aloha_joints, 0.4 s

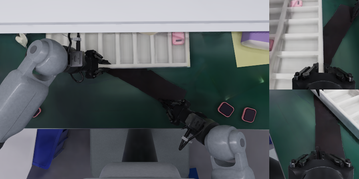R joints 75 -77 -150 127 -36 -28 -59, 209 -85 14, 28 49 -83, 87 -50 0, 9. L joints 46 -46 8 -102 13 29 69, 338 105 35, -4 -49 -87, -100 -1 5, 14. Camera 301 -2 967, -5 2 -100, -1 -100 -2
[0.804, -0.807, 0.136, -1.783, 0.229, 0.512, 1.213, 0.16, 1.312, -1.337, -2.627, 2.224, -0.633, -0.493, -1.031, 0.10]

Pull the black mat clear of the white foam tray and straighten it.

[0.802, -0.806, 0.137, -1.785, 0.228, 0.511, 1.212, 0.00, 1.312, -1.314, -2.615, 2.222, -0.621, -0.470, -1.051, 0.00]
